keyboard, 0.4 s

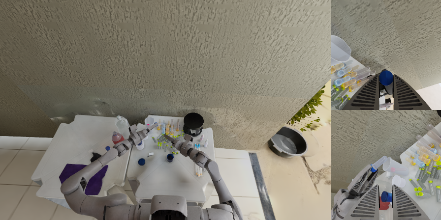R -5 1047 613, -64 37 68, 51 86 2, 31. L -97 1037 716, 67 21 71, 46 -87 -17, 31. Camera 1317, -1 76 65, 100 2 0

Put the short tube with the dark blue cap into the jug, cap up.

R> a6 f44 s3 k8 q2 l13 z2 L> a22 f2 w27 k2 q1 j15 x5
